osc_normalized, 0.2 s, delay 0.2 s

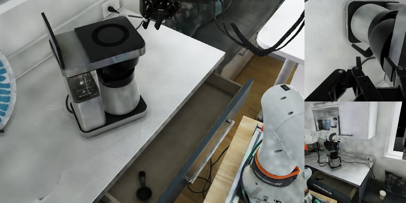R 496 -97 520, 28 23 -93, 50 79 34, 41. Camera 96 567 1057, 33 -56 -76, -86 -51 0

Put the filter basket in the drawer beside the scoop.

[0.025, 0.046, -0.016, 0.002, -0.006, 0.004, 0.63]
